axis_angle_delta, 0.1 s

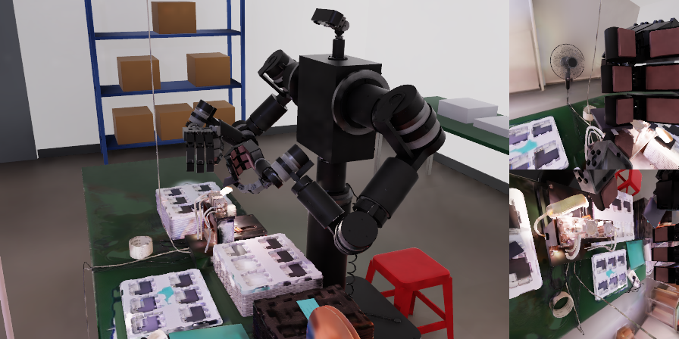R 441 -147 343, -62 72 -31, 78 60 -19, 94, tips -33 88 163, 17 185 206, 13 210 182, 14 230 153. L 410 5 333, -1 -45 -89, -42 81 -41, 0, tips -15 -100 156, -25 -91 114, -29 -107 88, -27 -124 63. Camera 906 1610 985, -32 -88 -34, -94 34 0

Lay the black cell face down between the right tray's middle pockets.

right position: 0.9 2.6 0.2; rotation: 0.69 -0.72 0.00 0.7; gripper: 9.4; thumb: 0.0 0.0 0.0; index: 0.1 0.0 0.0; middle: 0.1 0.0 0.0; ring: 0.0 0.0 0.0
left position: 0.4 -4.1 0.5; rotation: -0.19 -0.94 -0.30 8.5; thumb: 0.0 0.0 0.0; index: 0.0 0.0 0.0; middle: 0.0 0.0 0.0; ring: 0.0 0.0 0.0
